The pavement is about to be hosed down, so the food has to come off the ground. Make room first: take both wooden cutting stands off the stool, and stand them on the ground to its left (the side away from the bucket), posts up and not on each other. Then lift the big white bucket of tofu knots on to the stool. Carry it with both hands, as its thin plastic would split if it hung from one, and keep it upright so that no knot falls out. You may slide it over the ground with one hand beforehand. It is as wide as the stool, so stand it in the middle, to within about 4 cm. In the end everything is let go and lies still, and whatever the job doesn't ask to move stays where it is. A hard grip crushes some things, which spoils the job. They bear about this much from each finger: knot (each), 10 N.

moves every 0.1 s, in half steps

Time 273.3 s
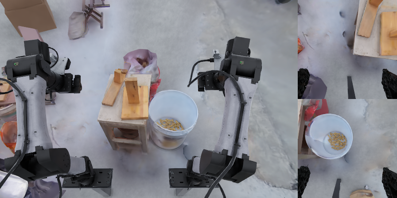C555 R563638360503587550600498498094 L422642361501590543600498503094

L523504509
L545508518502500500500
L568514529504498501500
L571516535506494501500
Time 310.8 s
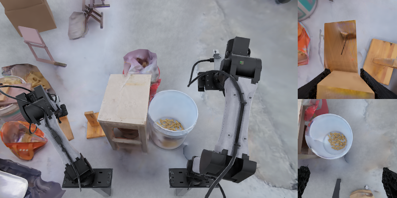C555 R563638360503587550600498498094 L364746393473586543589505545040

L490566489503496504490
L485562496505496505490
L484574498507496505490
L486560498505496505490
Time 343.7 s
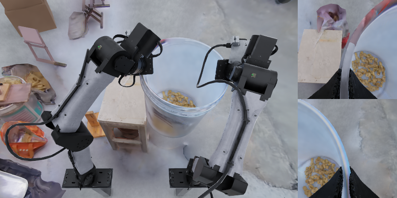C555 R566619365503562578600503494009 L493618370514572568599486494010

R454516474481528511492 L467508557505518522491
R462514485485526508492 L474512566506516517491
R458516500487524506492 L474516576510514515491
R450516517488522504492 L463518588510512513491
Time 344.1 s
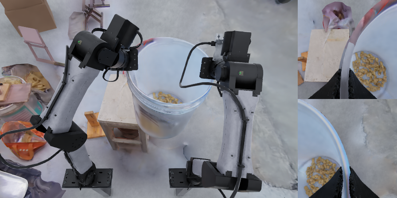C555 R556619366503565576599505491009 L483617372515575565599489491010

R464512517492520503492 L477514584514510512491
R470508520496522501492 L484510591515510510491
R469506524498520498492 L483510597517510508491
R463504537500520498492 L474510606519510506491
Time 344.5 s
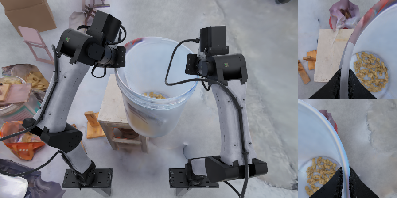C555 R543621371502569573599506492009 L471619378512577563599491492010

R472504532500518498492 L483508597519508506491
R471502536502518498492 L481504601519508506491
R469498540504518497492 L478502606521508505491
R460500550503518496492 L471504613521508503491
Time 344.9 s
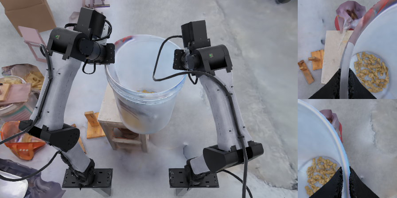C555 R533622378500569572600506494009 L461620383510577563599491494010

R473504542504518497492 L482506607521508503491
R474510544502518498492 L482512611519508504491
R474512546501520496492 L481516617519508504491
R467514555501520494492 L472518625519508504491
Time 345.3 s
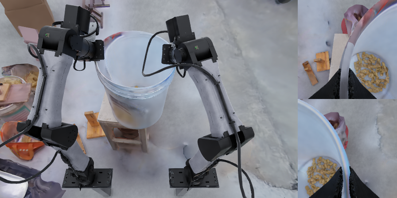C555 R524622385497568573600507498009 L451620387507576564600492498009

R478516547499522496492 L484520621517510504491
R476520548499522496492 L482524623517512504491
R476518550501522496492 L476522624516510502491
R467516555501520496492 L466518628518510502491
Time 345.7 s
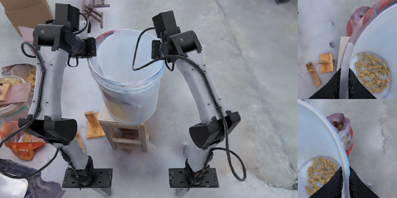C555 R515625394496569572600506500009 L442623394505577564600493501009

R476514544501520496492 L479514616516510502491
R477512539501520496492 L480512612517510504491
R484510530501522496492 L484510605516510502491
R486510528501522496492 L483510601516510502491
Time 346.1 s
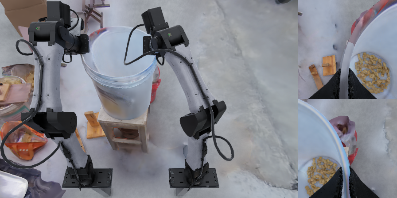C555 R507626401494568573600506502009 L434624400504576565600493502009

R494512517499522496492 L492514594516510502491
R505524509499522496492 L501524587514512502491
R512528502499524494492 L509532584514512500491
R514534502497524494492 L511536583512512500491
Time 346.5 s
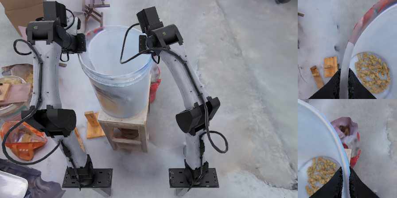C555 R504628404494569572600506502009 L431626402504576564600493503009

R516532502499524494492 L514534579514512500491
R514526500501522496492 L512524573516510502491
R516526500503520496492 L513524571518510502491
R518520496506520497492 L515516565520508501491
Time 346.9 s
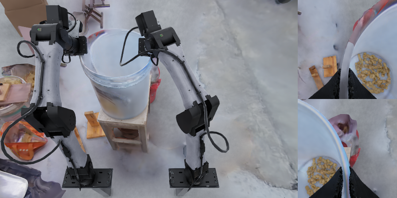C555 R504632405496570572600506501009 L431630404505577563600493501009

R517520494504518497492 L516518560518508502491
R517518492501518496492 L514516559516508502491
R517518494499518496492 L514516559514508502491
R518518496499518496492 L514514561514508502491
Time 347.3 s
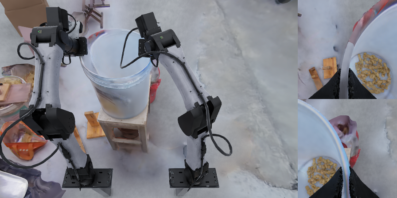C555 R504632404496568573600506500009 L431631404505576565600493501009

R518518496499518496492 L514514561514508502491
R518518496499518496492 L514514561514508502491
R518518496499518496492 L516514560514508502491
R516518498499516496492 L514514559512506500491
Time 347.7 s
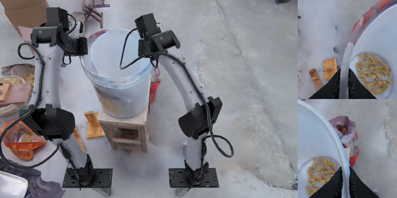C555 R504632404497568574600506498009 L431630405506575566600493499010

R514518500497514496492 L513514555512504500491
R512518502497512496492 L511514553510502501491
R513518504497510496492 L511514549510500499491
R513518504497508494492 L510514547508500499491
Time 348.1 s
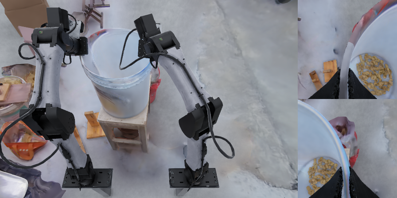C555 R504632403498567574600507496009 L432631406506574567600494498010

R513518504495508495492 L510514545508500499491
R513518504495508495492 L510512545508500499491
R513518504495506495492 L510514545508500499491
R513518504497506494540 L510514545508500499540
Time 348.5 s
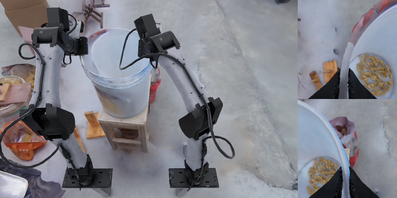C555 R504632403498567574600507496009 L432631406506574567600494498010

R513518504495508495540 L510514545508500499540
R512522498492500489534 L509516539506504501533
R511532489485490482508 L501532524497508508508
R506534485483486480500 L496538515491508509500
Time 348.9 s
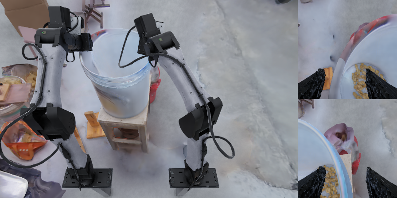C555 R505630406501563578598514487054 L434628411507568573599489501054

R504534485483486480500 L495534509489508510500
R502532484483486480500 L497530506491508509500
R502530486486488484500 L496520501493506509500
R500504472494490487500 L495490480501504506500
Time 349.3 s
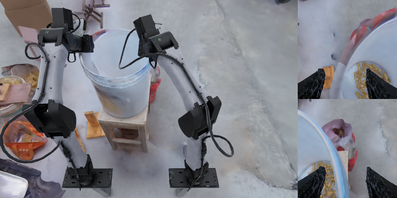C555 R505632405503566575599508490054 L434632413507571571600492498054

R498478458503494492500 L495470462506502503500
R503446429513498494500 L491436433516500500500
R501412401524498495500 L491398404528498498500
R504390395530500498500 L490376396534498498500
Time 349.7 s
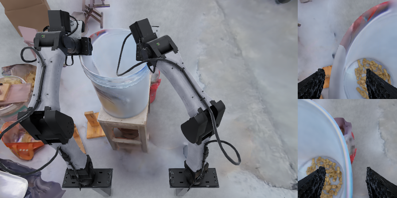C555 R503629397502563577600504494054 L433627405506568573600494497054

R513376403534504501500 L489370405536498497500
R524412436524508501500 L494408438528500498500
R524452465514510500500 L498456468514500498500
R520478485508508501500 L500484488506502497500
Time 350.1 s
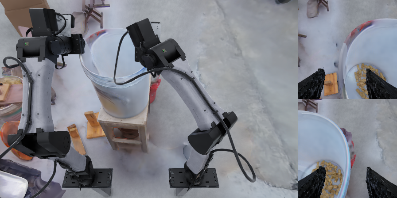C555 R503618388503555584600503495054 L432614396506558581600494497054

R515482488506506501500 L501490492
R511482489504506503500 L501488492
R511480489506504503500 L499488492
R509480489505504505500 L499488492
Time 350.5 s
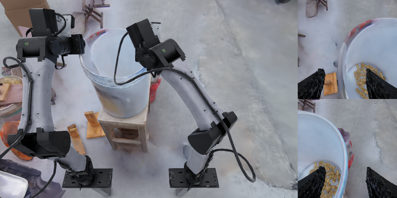C555 R504618388505555584600502493054 L432615396506559581600494497054

R507480489505502505500 L501488494
R505482491505502505500 L501486494
R503488494 L501486494
R501494496 L501488494
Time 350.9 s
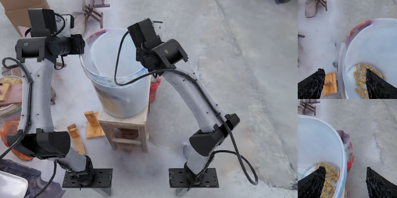C555 R505616387505553585600504492054 L432614396507558581600493496054

L499490496
R498502502 L500496500
R496504503
R496504503
R496504503
R498504502
R498504502
R498504502
R498504502
R498504502
R498502502
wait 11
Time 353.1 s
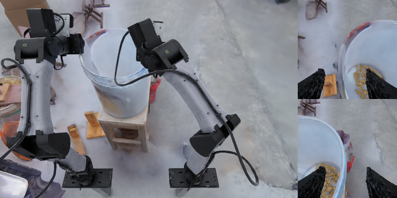C555 R505615386504553585600505492054 L432613395507557582600493496054

hold
hold
hold
hold
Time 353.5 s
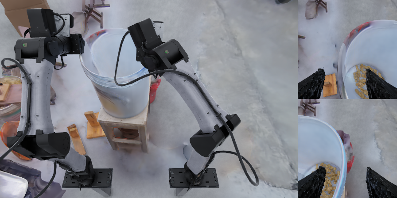C555 R505615386504553585600505492054 L432613395507557582600493496054

done
